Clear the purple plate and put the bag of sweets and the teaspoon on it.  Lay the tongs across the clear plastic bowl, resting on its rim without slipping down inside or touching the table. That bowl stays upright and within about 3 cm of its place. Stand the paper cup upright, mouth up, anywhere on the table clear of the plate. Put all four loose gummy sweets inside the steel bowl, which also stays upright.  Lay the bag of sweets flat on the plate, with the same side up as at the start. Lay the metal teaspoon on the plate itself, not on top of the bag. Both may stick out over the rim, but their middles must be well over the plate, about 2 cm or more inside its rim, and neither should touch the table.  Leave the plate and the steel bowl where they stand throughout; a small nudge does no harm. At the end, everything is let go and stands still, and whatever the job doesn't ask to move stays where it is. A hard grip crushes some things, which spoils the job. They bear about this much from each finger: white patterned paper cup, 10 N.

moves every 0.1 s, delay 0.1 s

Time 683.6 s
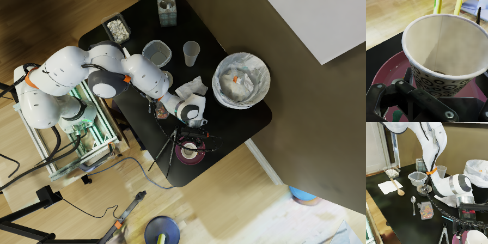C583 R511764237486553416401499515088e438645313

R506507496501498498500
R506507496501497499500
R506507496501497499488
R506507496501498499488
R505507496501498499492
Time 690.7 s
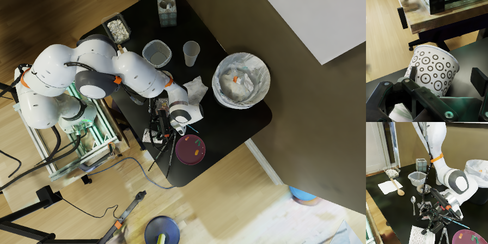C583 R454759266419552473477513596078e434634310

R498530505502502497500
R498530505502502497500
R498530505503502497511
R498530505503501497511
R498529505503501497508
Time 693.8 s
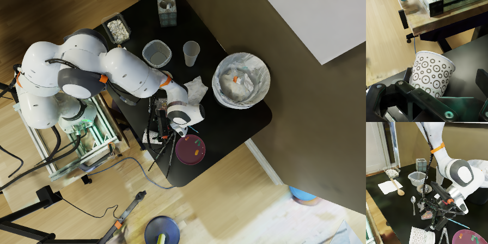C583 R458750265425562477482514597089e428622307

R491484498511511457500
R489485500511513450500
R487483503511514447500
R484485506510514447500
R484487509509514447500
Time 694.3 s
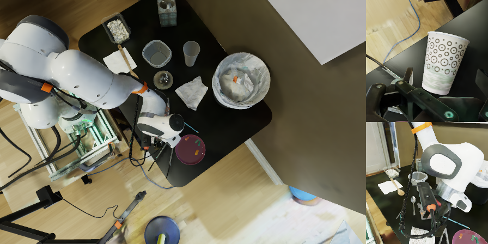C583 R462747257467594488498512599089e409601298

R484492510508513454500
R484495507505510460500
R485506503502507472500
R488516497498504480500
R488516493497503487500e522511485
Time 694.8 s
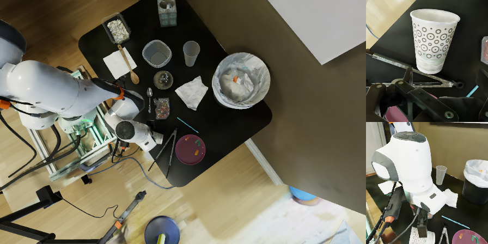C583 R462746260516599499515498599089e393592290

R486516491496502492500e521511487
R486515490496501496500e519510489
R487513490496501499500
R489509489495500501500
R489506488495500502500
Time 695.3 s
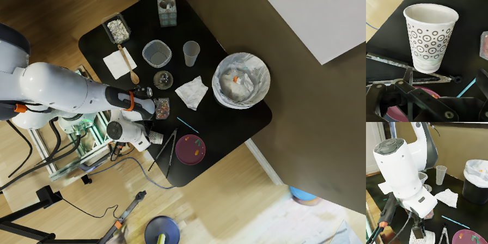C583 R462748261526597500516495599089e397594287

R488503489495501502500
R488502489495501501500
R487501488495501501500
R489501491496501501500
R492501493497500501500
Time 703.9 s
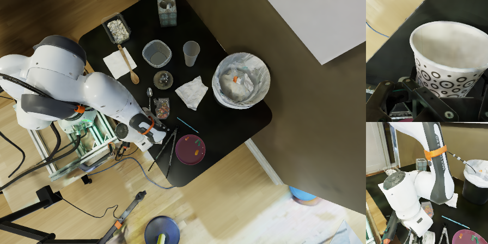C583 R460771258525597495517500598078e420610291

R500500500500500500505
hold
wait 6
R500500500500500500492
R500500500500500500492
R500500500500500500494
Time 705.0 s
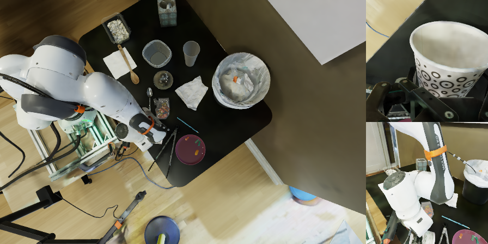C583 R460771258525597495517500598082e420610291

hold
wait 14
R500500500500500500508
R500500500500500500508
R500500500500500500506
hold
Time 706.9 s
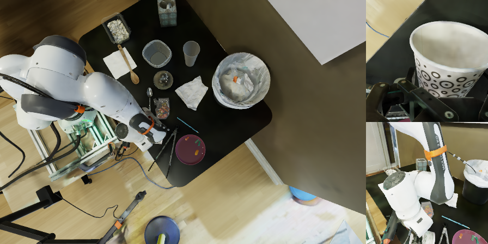C583 R460771258525597495517500598084e420610291

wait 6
R500500500500500500492
R500500500500500500492
R500500500500500500494
hold
hold
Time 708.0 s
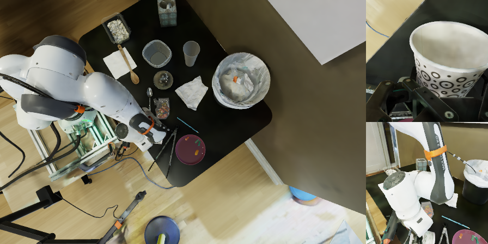C583 R460771258525597495517500598076e420610291

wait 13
R500500500500500500506
R500500500500500500506
R500500500500500500506
hold
hold
hold
hold
hold
hold
hold
R500500500500500500493
R500500500500500500493
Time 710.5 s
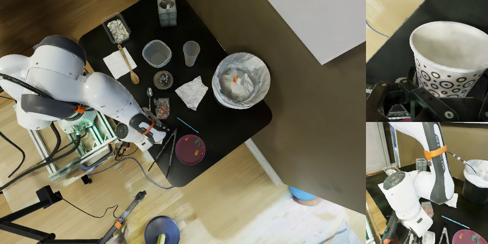C583 R460771258525597495517500598081e420610290

hold
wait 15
R500490500
R500480500
R500471500
R501465500
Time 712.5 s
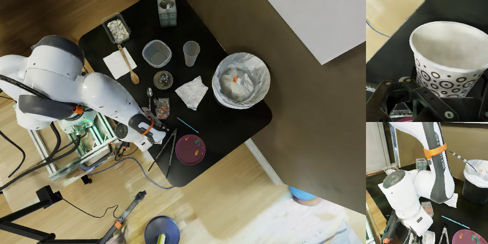C583 R460769258524597495517501598075e418609289

R500462502502501502500
R498467501502501503500
R498471504502501504500
R500475504502502504500e470478512
R495478511502502507500e470478529
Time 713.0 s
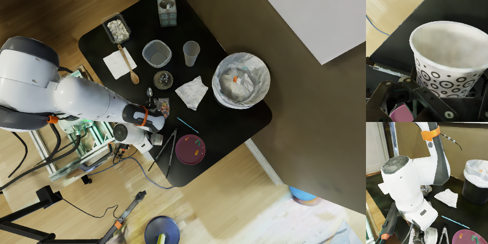C583 R461758255522597495516501599075e408601284

R492474518504502512500
R489477525506502518500e467479537
R487479526507502523500e472483530
R485483523506503526500e482490523
R484487517505503528500
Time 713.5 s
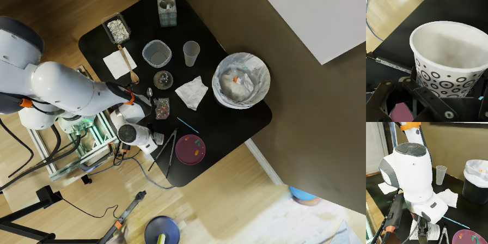C583 R461751258510600499514500599075e400595292

R487492511503503528500
R492495505502503527500
R495499501500502528500
R496502498498501528500
R496504496497500529500
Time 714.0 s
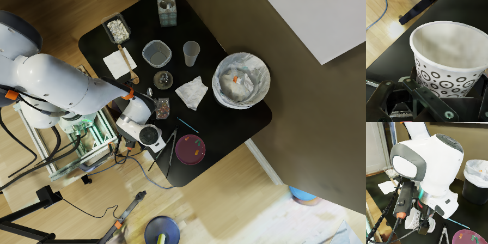C583 R457746265481598510515493599075e400595296

R496506495496500530500
R496506495496500530500
R497506495496500530500
R496506494496499530500
R496506493496499530500
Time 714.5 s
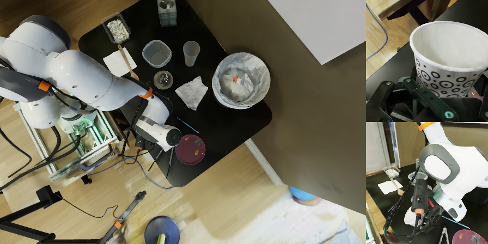C583 R456746268454588514515492598075e412603300

R496505493496499531500
R496504493496499531500
R497504493495499531500
R497504492495498531500
R497503493495498531500
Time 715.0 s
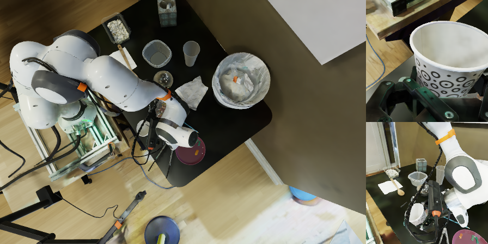C583 R454746270430570518516491598075e425617301

R498503493495497530500
R499503493494497529500
R499503492494497527500
R500502491492497521500
R501502490491497515500
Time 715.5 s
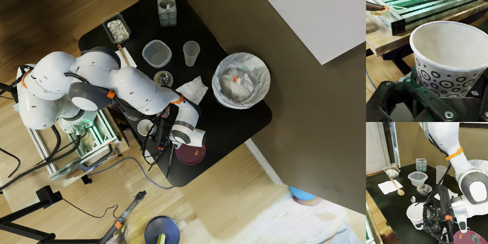C583 R453747271414547519517490598075e435633299

R501500490491498510500
R501497491491498508500
R500495492491498508500
R499495492491498508500
R499498494492499506500
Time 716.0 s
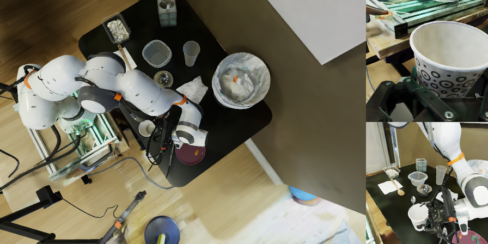C583 R453747270411542517516493599075e438639299

R499501496494499504500
R499502498497500502500
hold
hold
hold
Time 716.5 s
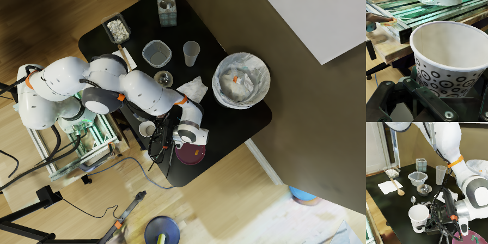C583 R453747269409538514515500599075e439641299

R500498500
R500498501
R499498501
R499498502
R499498502
R499498502
R499498502
R499499502
R499499501
R498500501
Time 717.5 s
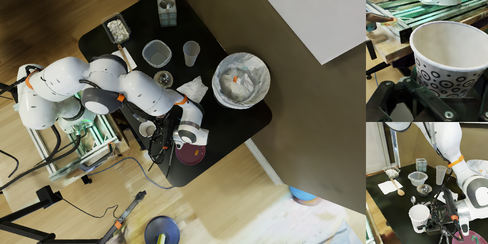C583 R453747269409539514515500599075e439641298

R498500501
R498500501
hold
hold
hold
hold
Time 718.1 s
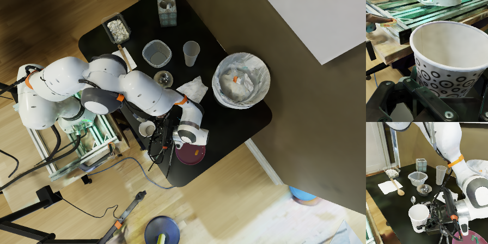C583 R453747269409539514515500599075e439641298

hold
R500515500
R500528500
R501539499
R501548498
R503544497
R506537497
R509529497
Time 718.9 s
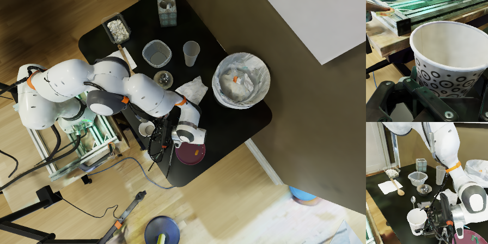C583 R450756270408538514514499599075e440646298

R510525497
R510523498
R510524498
R509521498
R508519498
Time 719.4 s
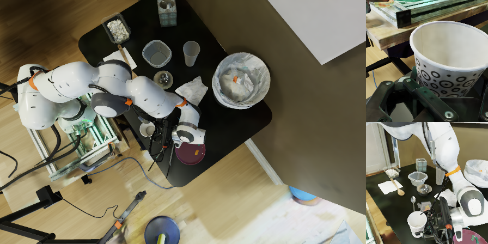C583 R451760269408538513514499599075e441649297

R508516498
R508515498
R508514499499501499513
R508514499499501499513
R506512498499501499511
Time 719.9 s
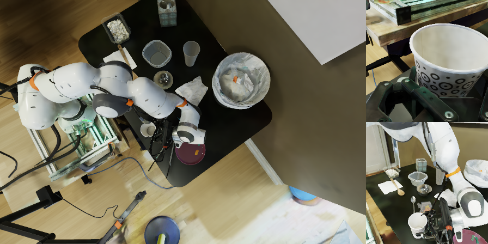C583 R452762269409538514514499599083e441651297

R504509498
R502505499
hold
hold
R500497501
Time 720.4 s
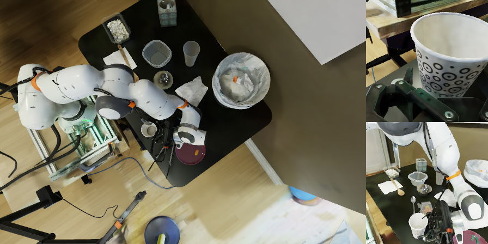C583 R453765269409539514515499599088e442654296

R500497501
R499497501
R499497501
R499497501
R499497501
R499497501
R499497501
R499497501
R498497501
R498497501
R498498501
R497498500
R497499500
R497499500
hold
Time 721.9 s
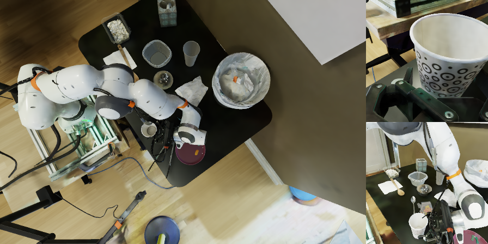C583 R453765269409539514515499599088e442654296

hold
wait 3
R512495497
R524490495
R533476494
R539467493
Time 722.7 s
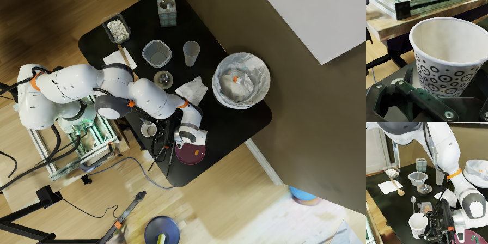C583 R455762269409539514515499599088e442653296

R542460490499497497500
R543456488498494493500
R542472487497484481460
R540488486496475470460
R533503485498466462460
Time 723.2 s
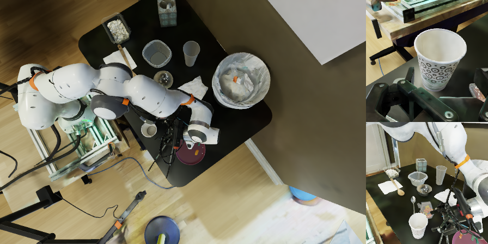C583 R470750267414550508509500600080e440647297

R521509487501460460461
R505507482506457461471
R492504477510455463481
R478500470515454466491
R469498465518453469500
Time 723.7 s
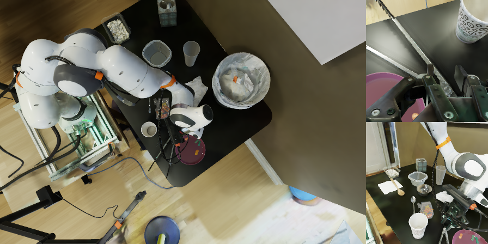C583 R486753259456586475463508593036e427621307

R466495465521454472500
R473490468522455474500
R485486479516466481500
R494484484513473484500
R501485489511477487500
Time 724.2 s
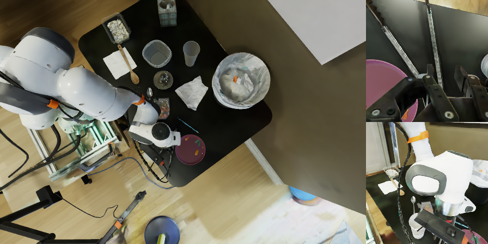C583 R475754246496599485427507568036e412603292

R506490496508482490500
R507493497504488494500
R508496498501492496500
R509497501500494497500
R509498502500495497500
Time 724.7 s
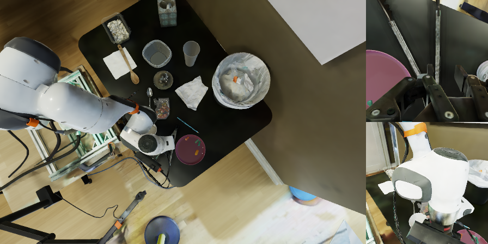C583 R474752244504600494419507558036e406599283

R508498500499496497500
R505498497499497498500
R503499497
R501499498
hold
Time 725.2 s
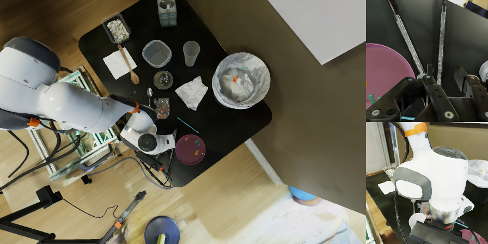C583 R475751244507600493417509554036e407600283

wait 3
R498521495499501503500
R496541490498501505500
R494559489498501508500
R495571488498500510500
R501565490499500509500
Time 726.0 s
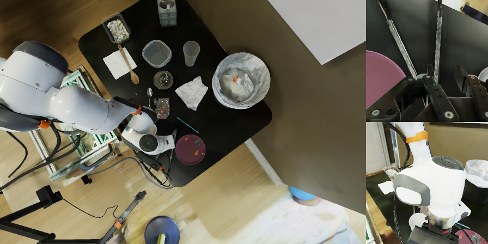C583 R472759243503600493416506554036e411603282

R505555491499500507500
R508536492499501504500
R509522493
R500500500500500500500
hold
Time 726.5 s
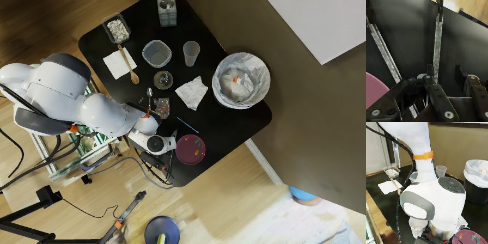C583 R471771242497600493415501553036e420611281

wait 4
R501502499
R503503497
R504504497
R505507496
R506509496500501500500
R507510495
R507513495
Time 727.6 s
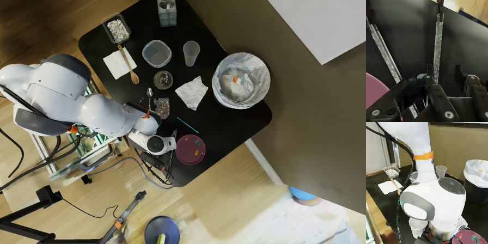C583 R471771242497600493416501554036e420612280

R507516495
R506516495
R506515495
R507513496
R507510496
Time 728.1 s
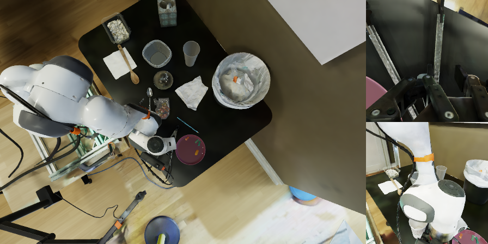C583 R471772242497600493416501554036e421613279

R507509496
R507509496
R505508496
R504507497
R502504498
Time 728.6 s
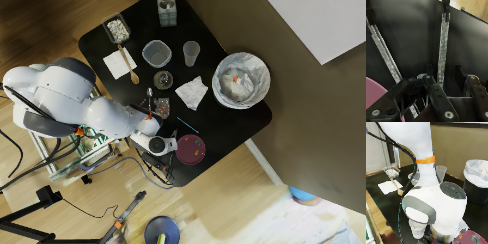C583 R473774241497600493416501554036e422614279

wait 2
R500498501
R499498501
R499498501
R499498501
R499498501
R499498501
R499498501
R499498501
R499498501
R499498501
R499498501
R498498501
R498498501
R498499501
R498499501
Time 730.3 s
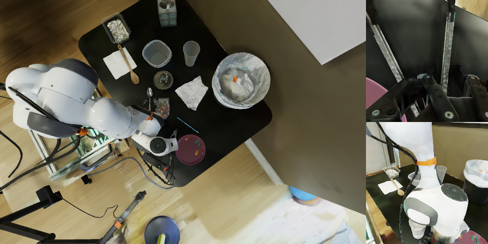C583 R473775240497600493416501554036e423616279

hold
hold
hold
R500500500500500500465
R500500500500500500465
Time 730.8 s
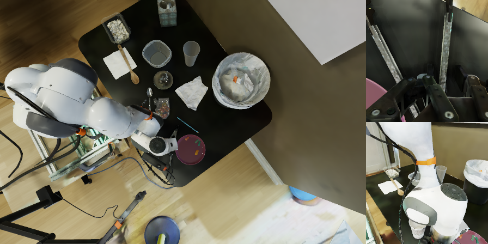C583 R473775241497600493416501554034e423615279

R500500500500500500469
R500500500500500500479
R500500500500500500486
R500500500500500500486
R500500500500500500486
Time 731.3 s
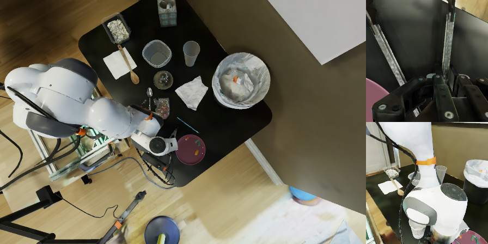C583 R473775241497600493416501554015e423615279

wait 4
R500493500
R500485500
R500475501
R500466502
R498462502
R497461503
R496471502
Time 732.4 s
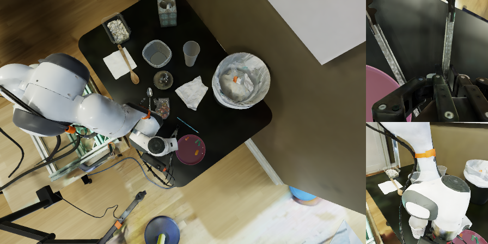C583 R474767241499600493416503555015e419610280

R495482502
R494492500
R494497499499499503490
R495499498499499503490
R496498497499499503490
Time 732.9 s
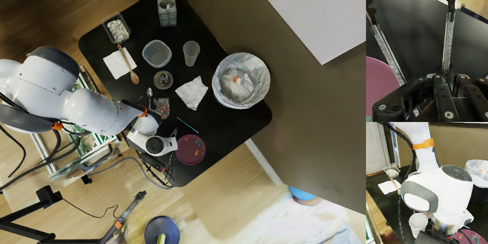C583 R474762242499600494416503555015e415606282

R498498497
R500498499
R502498500
R503499500
R503500500
